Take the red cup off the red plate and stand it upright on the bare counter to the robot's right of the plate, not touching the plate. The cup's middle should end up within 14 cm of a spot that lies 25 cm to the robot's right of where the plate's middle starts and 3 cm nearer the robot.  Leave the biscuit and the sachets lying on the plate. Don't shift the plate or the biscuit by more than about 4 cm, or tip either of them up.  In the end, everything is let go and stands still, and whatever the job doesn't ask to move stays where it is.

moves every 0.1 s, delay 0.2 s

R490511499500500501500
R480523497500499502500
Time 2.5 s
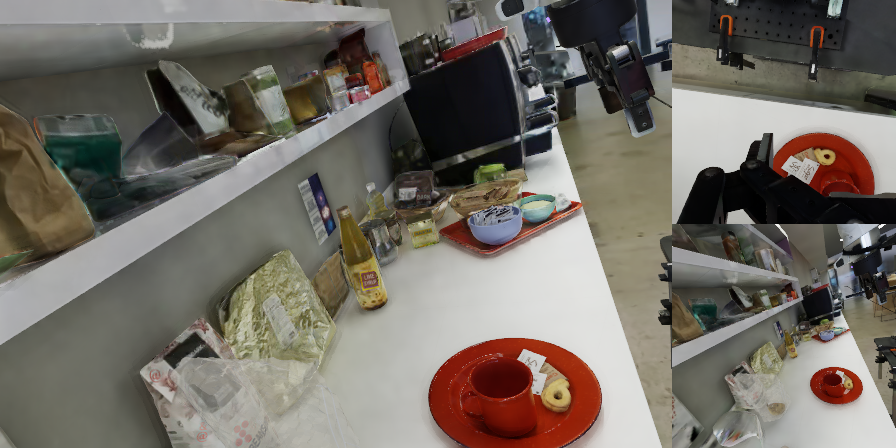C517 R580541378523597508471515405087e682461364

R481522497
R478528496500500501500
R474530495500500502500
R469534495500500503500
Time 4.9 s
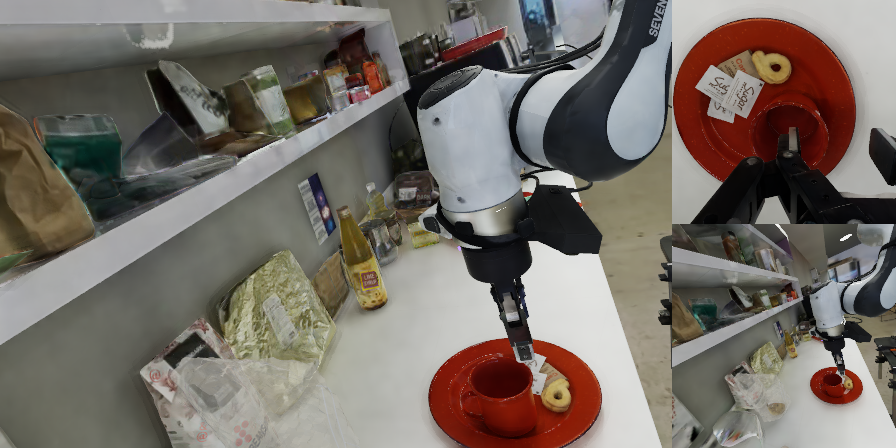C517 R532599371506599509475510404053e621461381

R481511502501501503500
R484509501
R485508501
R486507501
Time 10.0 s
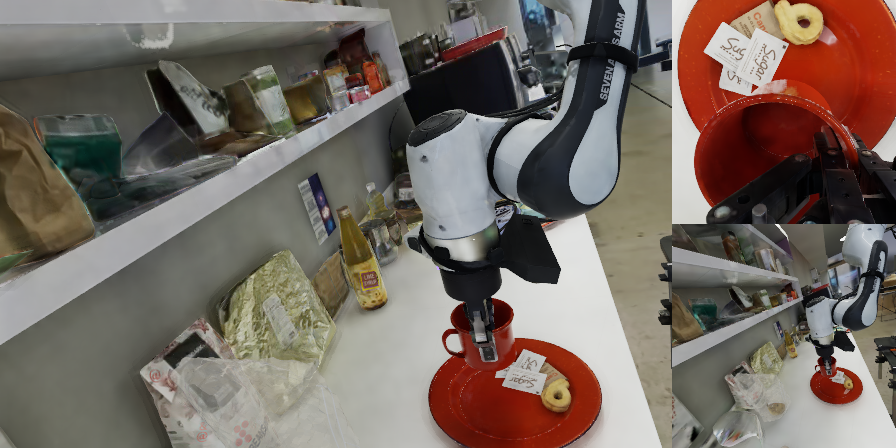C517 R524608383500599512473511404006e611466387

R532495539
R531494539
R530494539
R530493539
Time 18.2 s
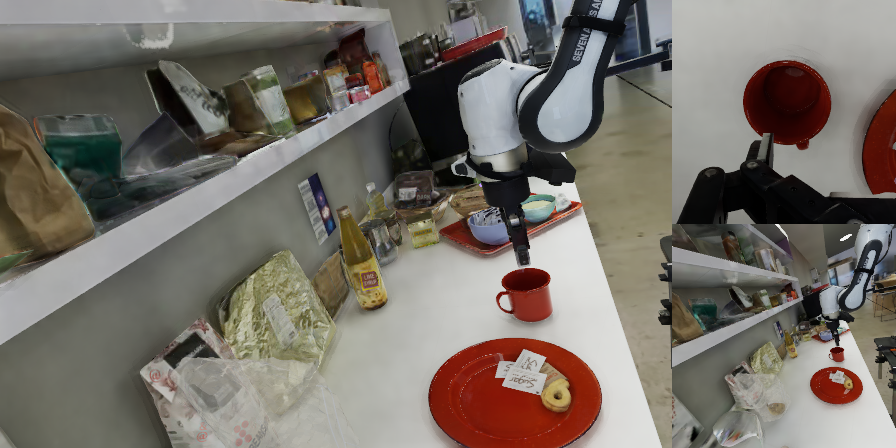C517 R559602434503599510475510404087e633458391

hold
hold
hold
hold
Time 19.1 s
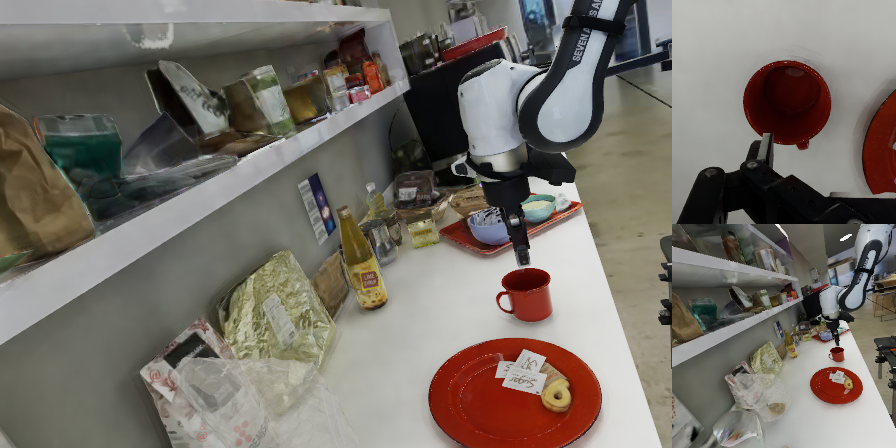C517 R559602434503599510475510404087e633458391

done
